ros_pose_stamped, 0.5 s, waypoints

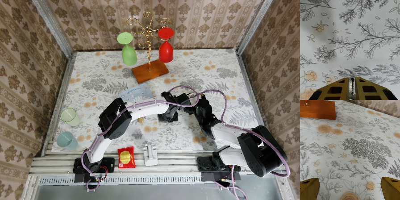R 321 -197 90, 90 14 -42, 25 -95 21, 68. L 229 -62 32, 15 0 -99, 0 -100 0, 4. Camera -165 6 938, 49 2 -87, -1 -100 -3
right_pose: {position: {x: 0.3212, y: -0.1974, z: 0.0901}, orientation: {x: 0.826, y: 0.164, z: 0.539, w: 0.019}}
right_gripper: {position: 0.0677}
left_pose: {position: {x: 0.2288, y: -0.0616, z: 0.0322}, orientation: {x: -0.997, y: 0.003, z: -0.075, w: 0.002}}
left_gripper: {position: 0.0040}

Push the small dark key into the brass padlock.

right_pose: {position: {x: 0.3200, y: -0.2018, z: 0.0909}, orientation: {x: 0.827, y: 0.163, z: 0.538, w: 0.030}}
right_gripper: {position: 0.0670}
left_pose: {position: {x: 0.2279, y: -0.0655, z: 0.0507}, orientation: {x: -0.997, y: -0.005, z: -0.079, w: -0.012}}
left_gripper: {position: 0.0000}
